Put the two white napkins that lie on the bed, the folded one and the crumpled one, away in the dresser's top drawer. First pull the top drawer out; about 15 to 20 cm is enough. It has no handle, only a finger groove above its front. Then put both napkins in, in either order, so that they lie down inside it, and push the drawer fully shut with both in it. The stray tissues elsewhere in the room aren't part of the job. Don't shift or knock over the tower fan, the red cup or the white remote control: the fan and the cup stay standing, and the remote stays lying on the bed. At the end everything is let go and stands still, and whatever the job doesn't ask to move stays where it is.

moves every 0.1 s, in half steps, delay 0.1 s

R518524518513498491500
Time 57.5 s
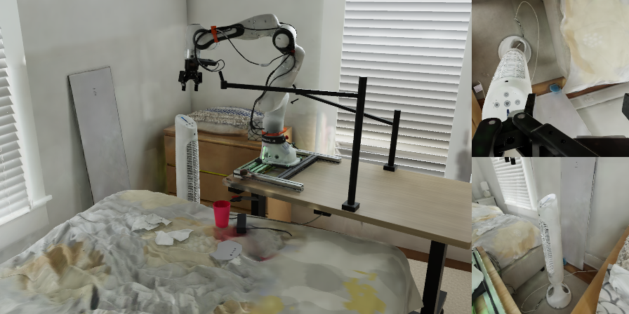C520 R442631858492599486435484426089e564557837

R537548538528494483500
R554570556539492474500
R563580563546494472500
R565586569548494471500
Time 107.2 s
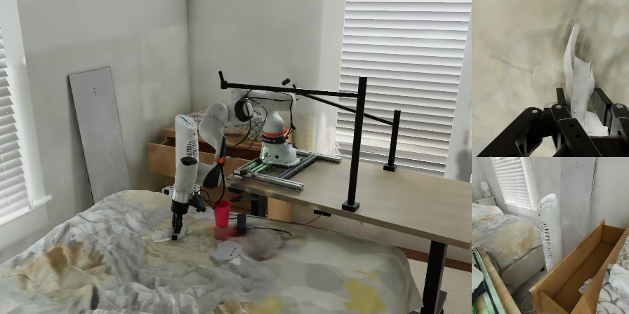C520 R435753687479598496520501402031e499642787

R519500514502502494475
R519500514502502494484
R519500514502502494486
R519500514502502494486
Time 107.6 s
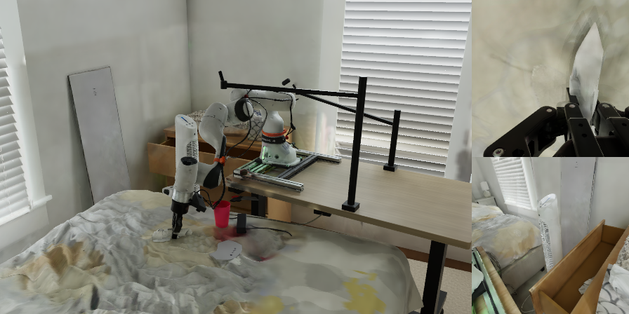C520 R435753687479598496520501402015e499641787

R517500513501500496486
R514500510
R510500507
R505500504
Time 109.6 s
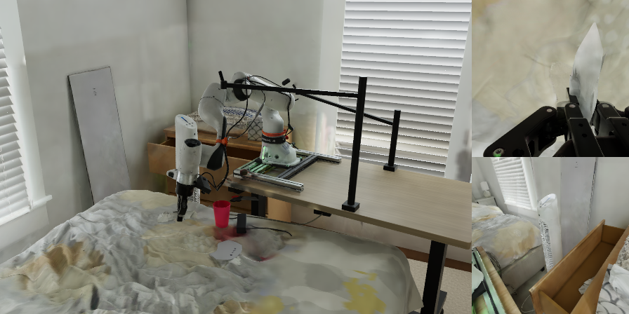C520 R441735694481598497519501402014e496617792

R493498496
R493500496
R494500498
R495500496
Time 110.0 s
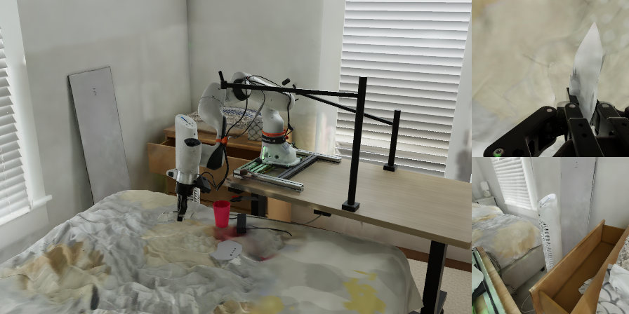C520 R441735693481598497519500402014e496617793

R497500497
R497500497
R497502497
hold
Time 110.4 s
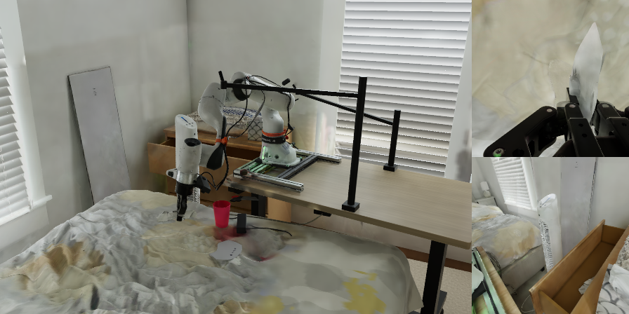C520 R440735693480598497520500402014e496617792

R501504498
R501504498
R501504498
R501504498
R501504498
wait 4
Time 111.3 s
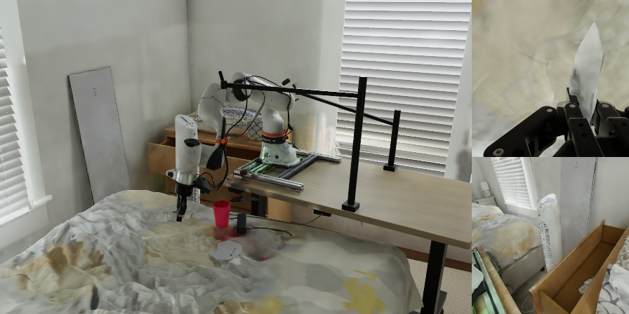C520 R440735693481598496519500402014e496617793

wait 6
R496462543
R490426581501502498490
R495402628501504496490
R505386664502506492490
R529398690504510487490
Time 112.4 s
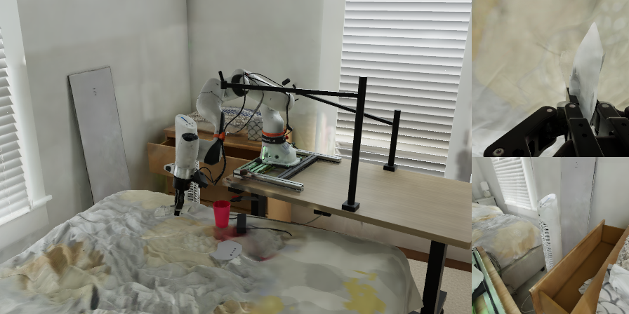C520 R436728700481598497517501402014e495611798

R552416703506512481490
R569436709504514478490
R575446708505514476490
R576450706505516476490
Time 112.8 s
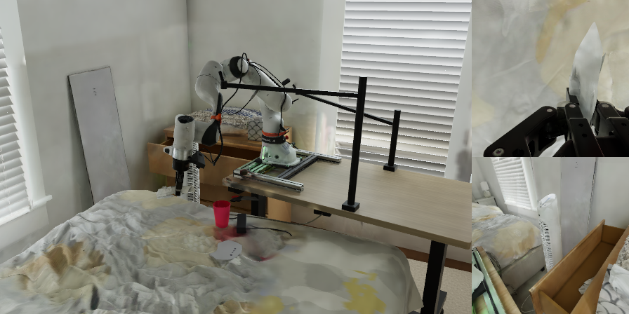C520 R437717725488599502510504401014e495592813

R574450706503516476490
R571450703502516478490
R570450700504518480490
R568450700504518480490
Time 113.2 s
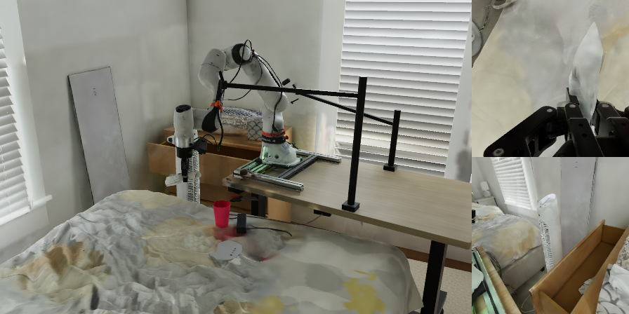C520 R444712752501600506502506400014e500579828

R568450698506518481490
R568448698506518481490
R566448697508518481490
R566452697507518483490
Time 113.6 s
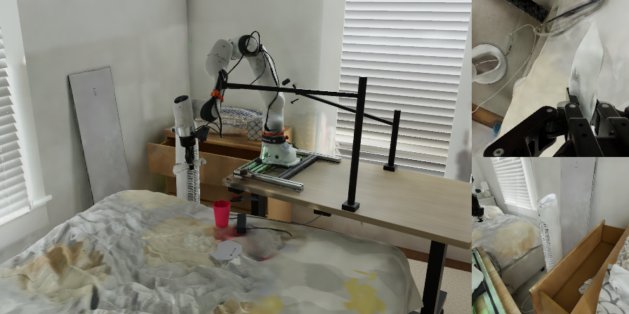C520 R450706778512599508494509401014e510568838

R567456695507518483490
R568460692508518486490
R569464690508518488490
R569470688507518490490
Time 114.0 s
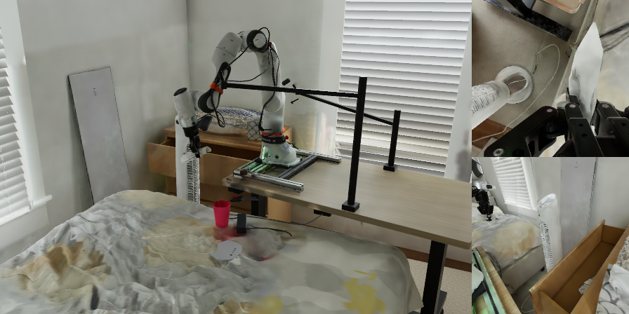C520 R456701805523597510486514402014e523561843

R571476688507516492490
R574482685506516493490
R577486682506516495490
R578492678505514497490
